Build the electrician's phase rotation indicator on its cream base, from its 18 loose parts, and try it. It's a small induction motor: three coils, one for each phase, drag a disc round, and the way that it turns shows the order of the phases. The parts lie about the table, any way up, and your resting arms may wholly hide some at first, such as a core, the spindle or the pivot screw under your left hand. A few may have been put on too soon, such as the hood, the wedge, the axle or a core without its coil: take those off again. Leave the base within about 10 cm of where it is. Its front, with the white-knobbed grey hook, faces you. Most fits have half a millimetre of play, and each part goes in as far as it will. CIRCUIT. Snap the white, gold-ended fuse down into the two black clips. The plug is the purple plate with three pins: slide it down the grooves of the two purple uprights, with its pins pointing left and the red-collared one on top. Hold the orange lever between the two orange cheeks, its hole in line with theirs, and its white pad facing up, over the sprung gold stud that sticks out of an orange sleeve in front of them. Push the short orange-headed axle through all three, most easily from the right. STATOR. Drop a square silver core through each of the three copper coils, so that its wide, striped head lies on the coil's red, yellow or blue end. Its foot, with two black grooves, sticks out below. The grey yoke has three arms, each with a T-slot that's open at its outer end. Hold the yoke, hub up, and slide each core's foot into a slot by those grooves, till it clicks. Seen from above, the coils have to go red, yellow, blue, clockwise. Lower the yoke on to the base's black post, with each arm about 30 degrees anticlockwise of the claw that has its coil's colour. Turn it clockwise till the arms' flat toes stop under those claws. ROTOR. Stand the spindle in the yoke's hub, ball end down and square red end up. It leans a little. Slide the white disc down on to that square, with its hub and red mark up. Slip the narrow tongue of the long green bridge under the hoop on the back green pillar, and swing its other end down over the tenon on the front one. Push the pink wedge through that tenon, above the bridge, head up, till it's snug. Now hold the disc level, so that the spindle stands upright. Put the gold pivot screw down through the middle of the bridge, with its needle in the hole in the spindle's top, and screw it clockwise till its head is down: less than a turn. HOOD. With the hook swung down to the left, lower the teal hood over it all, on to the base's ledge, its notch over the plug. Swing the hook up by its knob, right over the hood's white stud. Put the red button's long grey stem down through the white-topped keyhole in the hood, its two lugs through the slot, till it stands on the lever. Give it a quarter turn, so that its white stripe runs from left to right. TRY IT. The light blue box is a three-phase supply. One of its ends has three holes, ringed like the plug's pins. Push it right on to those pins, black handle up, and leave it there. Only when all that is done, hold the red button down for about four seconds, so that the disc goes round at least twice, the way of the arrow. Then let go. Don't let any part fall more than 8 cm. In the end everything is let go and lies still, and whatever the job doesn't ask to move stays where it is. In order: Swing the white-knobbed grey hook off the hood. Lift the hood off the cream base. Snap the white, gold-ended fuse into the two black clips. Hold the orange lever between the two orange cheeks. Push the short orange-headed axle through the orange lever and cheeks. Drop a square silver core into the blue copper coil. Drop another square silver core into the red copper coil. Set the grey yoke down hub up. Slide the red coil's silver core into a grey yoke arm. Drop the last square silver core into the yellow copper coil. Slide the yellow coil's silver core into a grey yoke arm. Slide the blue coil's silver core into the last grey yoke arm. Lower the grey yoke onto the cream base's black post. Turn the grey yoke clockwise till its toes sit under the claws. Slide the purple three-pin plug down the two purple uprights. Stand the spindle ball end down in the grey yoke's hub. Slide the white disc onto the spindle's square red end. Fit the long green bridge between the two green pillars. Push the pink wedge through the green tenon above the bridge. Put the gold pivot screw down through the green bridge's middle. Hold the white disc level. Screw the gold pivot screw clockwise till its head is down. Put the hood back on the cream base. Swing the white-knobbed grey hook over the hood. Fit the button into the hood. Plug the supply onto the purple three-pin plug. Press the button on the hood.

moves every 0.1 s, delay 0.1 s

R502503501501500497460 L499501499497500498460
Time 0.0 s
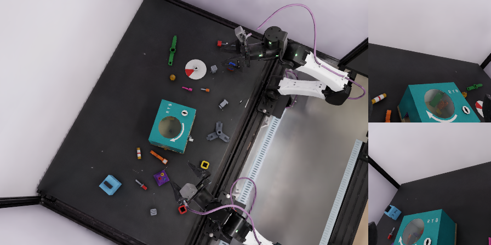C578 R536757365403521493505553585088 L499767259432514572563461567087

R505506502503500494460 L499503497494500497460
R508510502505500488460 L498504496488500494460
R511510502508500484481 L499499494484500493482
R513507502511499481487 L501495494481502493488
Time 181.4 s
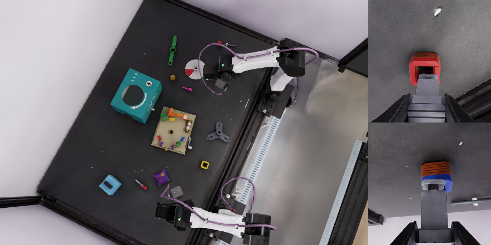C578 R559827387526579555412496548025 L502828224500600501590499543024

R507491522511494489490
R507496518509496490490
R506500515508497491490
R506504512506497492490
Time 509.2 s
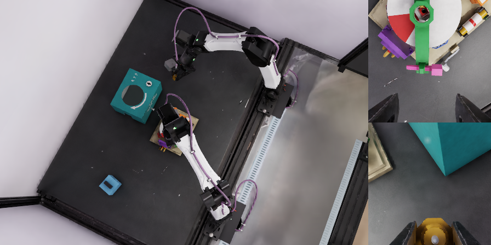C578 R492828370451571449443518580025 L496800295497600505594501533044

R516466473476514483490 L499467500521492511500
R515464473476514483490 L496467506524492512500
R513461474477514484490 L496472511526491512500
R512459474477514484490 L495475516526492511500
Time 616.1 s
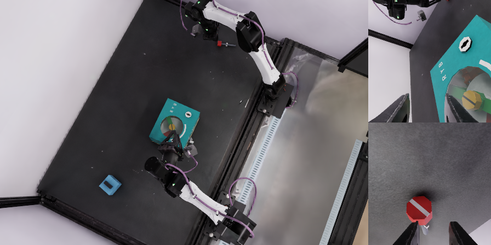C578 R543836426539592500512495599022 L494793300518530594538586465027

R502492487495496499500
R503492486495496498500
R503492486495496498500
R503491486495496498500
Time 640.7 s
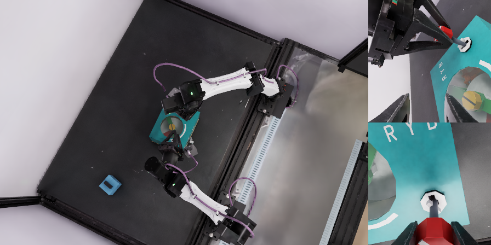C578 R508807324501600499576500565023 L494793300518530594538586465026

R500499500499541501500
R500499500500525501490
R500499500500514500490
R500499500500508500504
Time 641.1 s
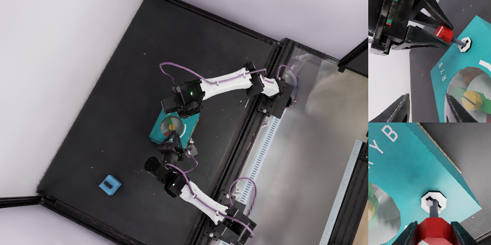C578 R508807324500600499592500539023 L494793300518530594538586465026

R500499500500505500500
R500499500500503500500
hold
hold
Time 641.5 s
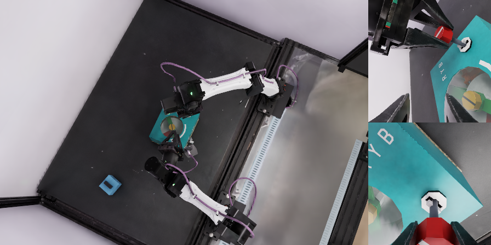C578 R508807324500600499594500535023 L494793300518530594538586465026

hold
R500500500
R501501500499500501500
R500502500
R501503500499500501490
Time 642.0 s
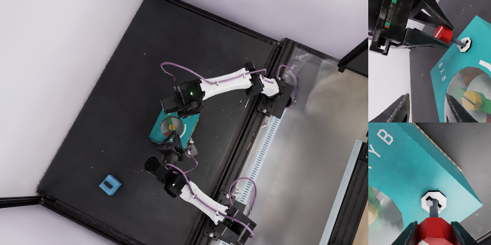C578 R508807324500600499594500535023 L494793300518530594538586465026

R502504500
R502504500499500500504
R502502500
R502501500
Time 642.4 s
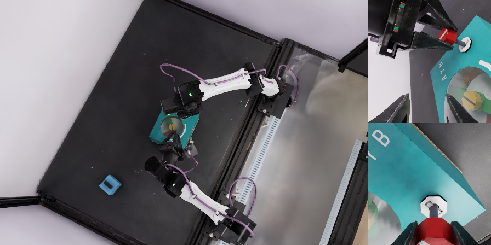C578 R508809324501600500594499535023 L494793300518530594538586465026

R502503500499499501490
R502504500
R502503500499500502504
R502502500
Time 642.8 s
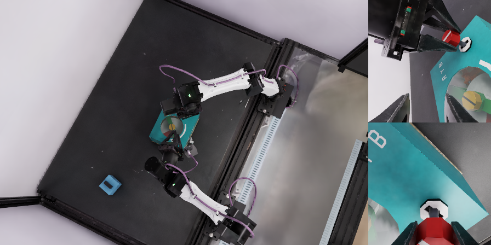C578 R508811324502600500594498535023 L494793300518530594538586465026

R502501500
R501501500499499503490
R502500500499499503490
R501500500499499503504
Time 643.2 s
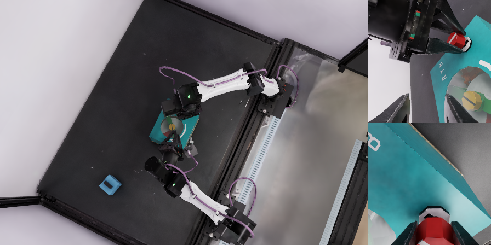C578 R508813324503600500594498534023 L494793300518530594538586465026

R501499500499499503500
R501498500499499503500
R501498500499499503490
R501498500499499503490
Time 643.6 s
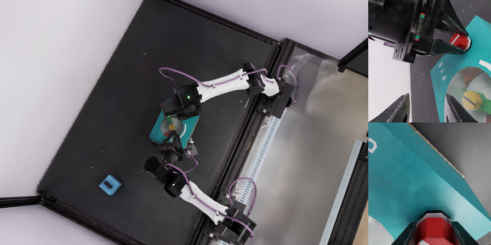C578 R508815324502600500594498534023 L494793300518530594538586465026

R501497500499499503504
R500500500500500500500
R500500500500500500490
hold
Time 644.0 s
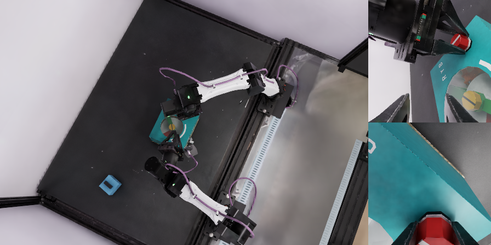C578 R508815324502600500594498534023 L494793300518530594538586465026

R499500500500500501504
hold
R499500500500488501500
R499500500500476500490
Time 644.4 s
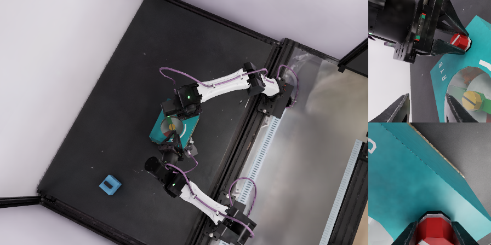C578 R508815324502600500594498535023 L494793300518530594538586465026

R500500500500457500490
R500500500500442500504
R500500500500429500500
R500500500500420499500
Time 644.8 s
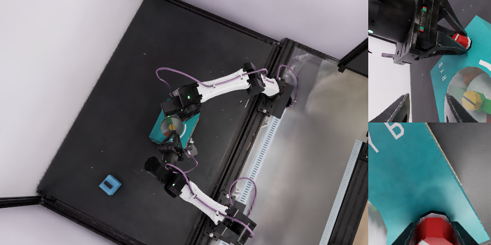C578 R508815324502600500577498564023 L494793300518530594538586465026

R500500500500415500500
R500500500500413500500
R500501500500422500500
R499501500500432500500
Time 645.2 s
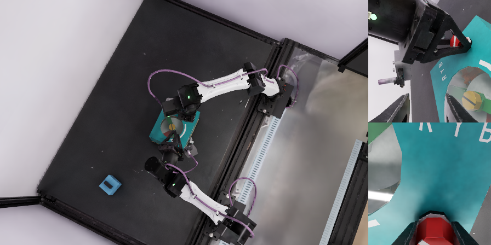C578 R508815325503600501515499599023 L494793300518530594538586465026

R499501500500453500500
R499501500500470500500
R499500500500483500500
R499500500500490500490
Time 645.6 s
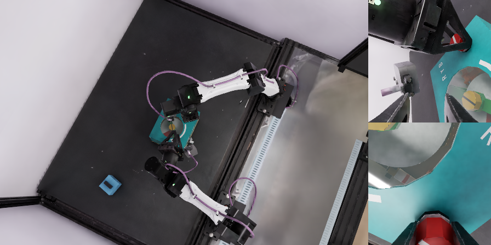C578 R508815325503600501471500596023 L494793300518530594538586465026

R499500499500493500490
R499500499499495501504
R499501500499497501500
hold
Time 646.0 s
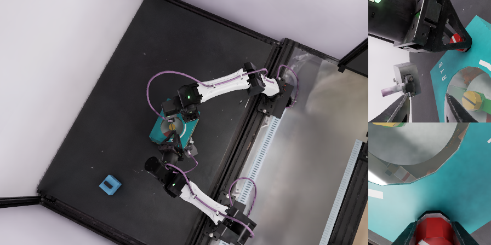C578 R508814325503600501466500594023 L494793300518530594538586465026

R500501499500499500490
hold
hold
R499500500500500501514
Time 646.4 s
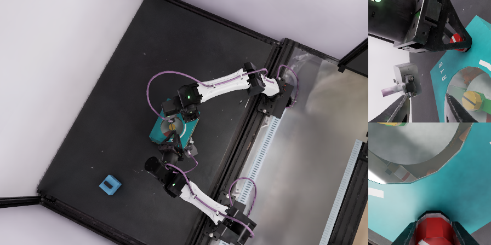C578 R508814325503600501465500594024 L494793300518530594538586465026

R499500500500500501512
R499493500500500501510 L494502496498498498500
R503486499 L487503491497495496500
R504482498498499501500 L478506485494491492500
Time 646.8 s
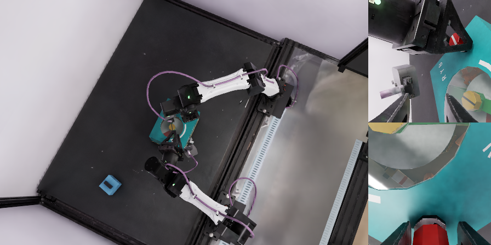C578 R507814325501600502465498594034 L494793300518531594539585465026

R503480498496498504500 L470507480492487490500
R505483499496497505500 L466507478490484487500
R506481499495496507500 L465509478488482484500
R505477497493496510500 L466511478487480482500
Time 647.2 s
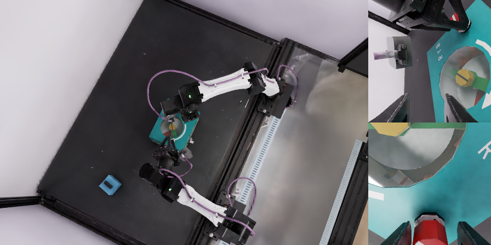C578 R507813325499600501463498593034 L486794293509535593551579465026

R501476496492496512500 L466513478486479481500
R499478495492496513500 L468514478487478480500
R498482494491496513500 L467513478487478480500
R498485494491496512500 L468513478487477480500
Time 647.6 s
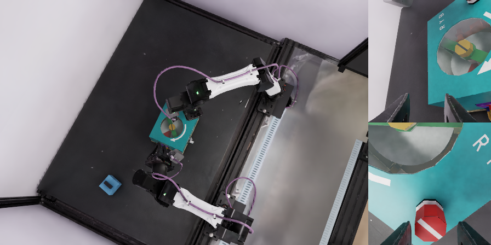C578 R507809325489599498459497591034 L478797287498544590569565469026

R497485494491496512500 L468512478487477481500
R495484494490496513500 L469512478488476481500
R495484494490496513500 L470512478488476481500
R496484493490496513500 L470512478488475481500
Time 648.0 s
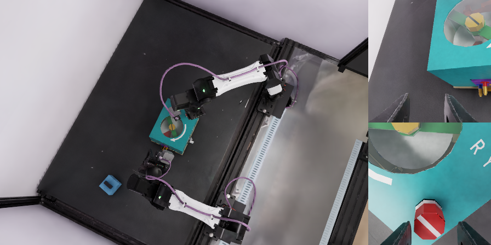C578 R508809326480598495457496590034 L470800281489554583584550478026

R495483493490495513500 L470511478489475482500
R495484492491496511500 L469511477489474482500
R495485493492497508500 L469511476489474482500
R496487493493498506500 L469511475489474483500
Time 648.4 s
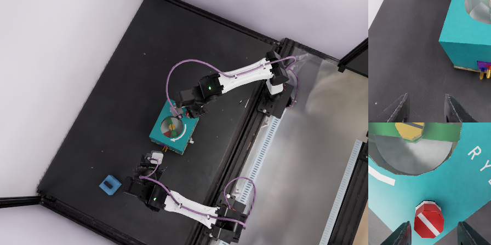C578 R507807325472596491454496589034 L463802276482563575594535494026

R498489494494499504500 L470511475490473483500
R500490495494499503500 L471511474490473483500
R501489495494499502500 L471511474490473484500
R501489496495499502500 L470510474490473484500
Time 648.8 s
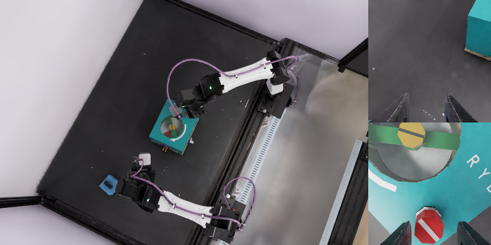C578 R506806325471595488454497589034 L455804270476572565597520513026

R501492497496499501500 L470511473490472485500
R500496497 L470511472490472485500
L470511471490472486500
L469511470489472486500
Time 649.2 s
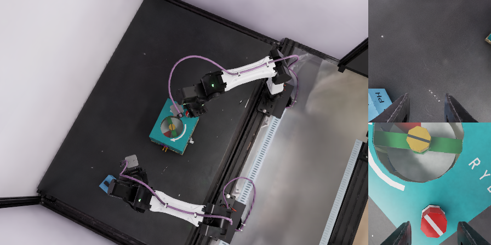C578 R506804324470594484453500588034 L448807264473580553594509534026

L468511469489472486500
L467512467489471487500
L467513466489471487500
L469513465490472488500
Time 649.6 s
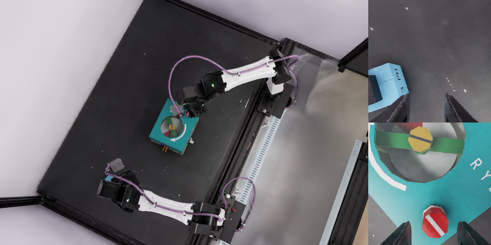C578 R506804324470594484453500588034 L439809259471586542585503552026

L471512467491475489500
L477510471492479491500
L481510474493483493500
L485509478493487494500
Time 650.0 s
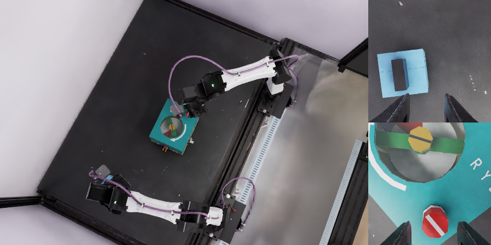C578 R506804324470594484453500588034 L431812251472591530571499570026

L486509481494489495500
L488507484495491497500
L491508487496493498500
R500502501 L493509490496495499500
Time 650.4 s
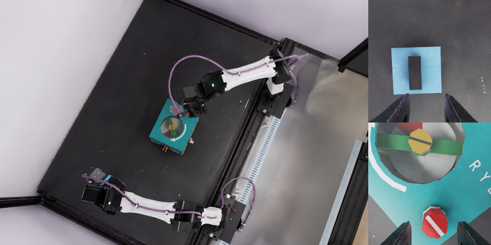C578 R506804323469594484453500588034 L428813249474593526567498574026

R501502501 L492510492497496499500
R501502500 L492513493497497499500
R501502500 L491514494497497500500
R501502500 L491510494497497501500
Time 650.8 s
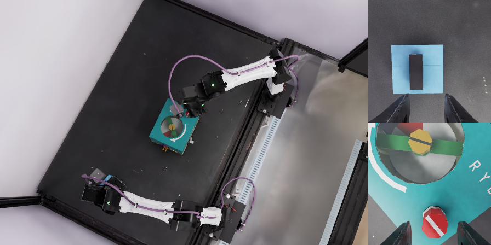C578 R506804323469594484453500588034 L428815249475594525566498575026

R501502500 L491507494497497501500
R501502500 L493507494497498501500
R501502500 L493507494497498500500
L493507494497498500500
L493507494497498500500
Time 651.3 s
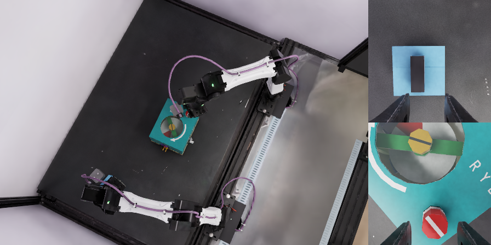C578 R506804323469594484453500588034 L427816248475594524565498576026

L494504495
L494499496
L494495498500499503500
L495494499
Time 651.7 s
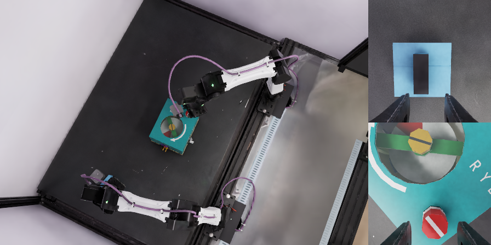C578 R506804323470594484453500588034 L427819248476595522565499576026

L497496499
L499497499
L500498500
L501498501
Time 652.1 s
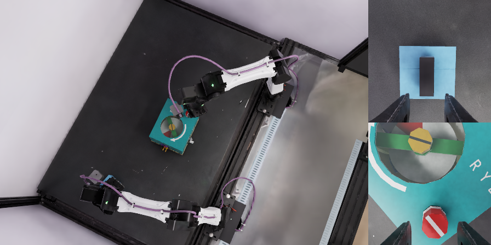C578 R506804323470594484453500588034 L426818247474594522564500577026

L501498501
L501498501
L501498501
L501498501
L501498501
L501499501
L501498501
L501499501
L501499501
L501499500
hold
L499505502
L497512503
L497512503
L497517504
L499522504
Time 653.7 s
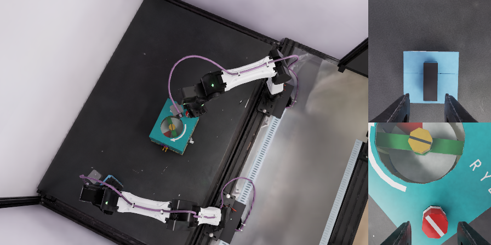C578 R506804323470594484453500588034 L424817247471593522564502577026

L500526504501500497500
L501528503500500496500
L501529504500500495500
L501529505500500495500
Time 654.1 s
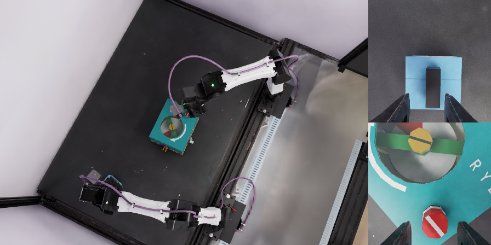C578 R506804323470594484453500588034 L423819248470593522564502577026

L501531505500500495500
L502532505500500495500
L503530504500501495500
L504528503500501495500
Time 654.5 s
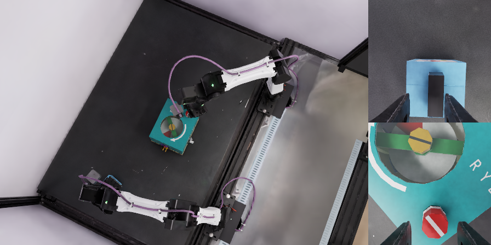C578 R506804323470594484453500588035 L422821248469592523563502578026

L505525503499501495500
L505524503499501495500
L506523503499501495500
L506523503499501494500
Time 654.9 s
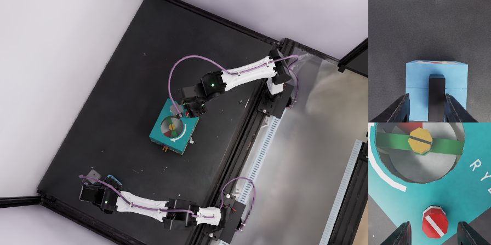C578 R506804323470594484453500588035 L421822248469592523563502578026

L506522503499501495500
L505516503499501496500
L505516503499501496500
L505516502499501496500
L504513502499501496514
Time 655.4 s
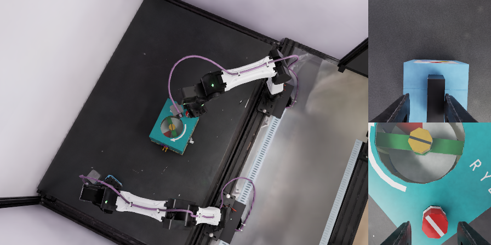C578 R506804323470594484453500588035 L422823248470593523563501578026

L504509502499501496514
L508508505499501494510
L509498505499502494500
L507489504499501496500
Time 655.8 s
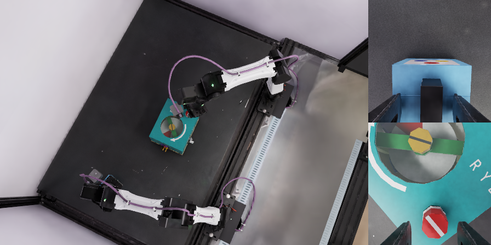C578 R506804323470594484453500588035 L422828249474594522564499577040

L506490503500501497500
L503493501
L502496500
L502499499
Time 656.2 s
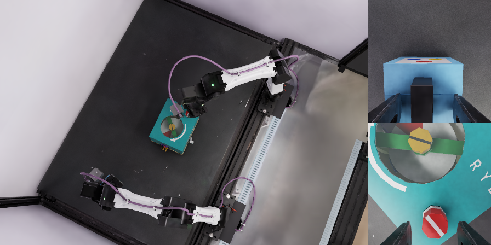C578 R506804323470594484453500588035 L423828250476595522564499577040

L502502499
L502503500
L502506499
L503508499
L503509499
L504510499
L505510499
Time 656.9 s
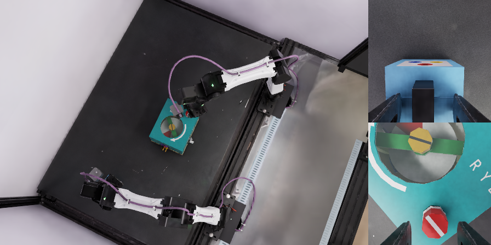C578 R506804323470594484453500588035 L422828250475594522564499576040

L506510498
L506510498499500497500
L506510498499500497500
L507510498499500496500
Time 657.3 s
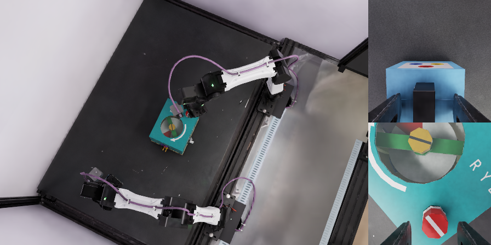C578 R506804323470594484453500588035 L422828250474594522564499576040

L507510498499500496500
L507510498499500496500
L506510498499500496500
L507510498499500496460
L507510498499500496460
L508510498499500496477
L509510498499500496488
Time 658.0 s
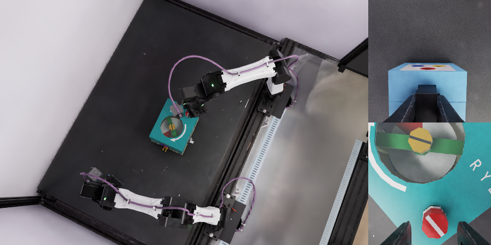C578 R506804323470594484453500588035 L422828250473594522564500577014

L509510498499500495488
L509510498499500496488
L509510498499500495490
L509510498499500495490
L509510498499500495490
L509510498499500495490
L509510498499500496490
L509510498499500496490
L509510498499500496490
L509510498499500495490
L505505498500500497490
L500499499500500500490
L501489499
L501479499
L503471500
L506464501
L515462506500506500490
L520461511500511502490
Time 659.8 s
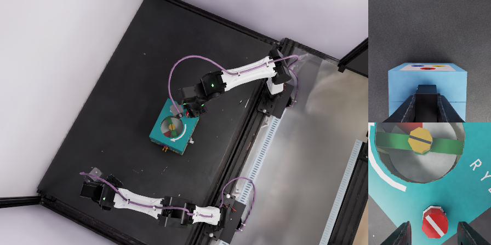C578 R506804323470594484453500588035 L424828250478595521564498576014

L528462517500518504490
L536462521501524504490
L543462523501529504490
L542462522502531504490
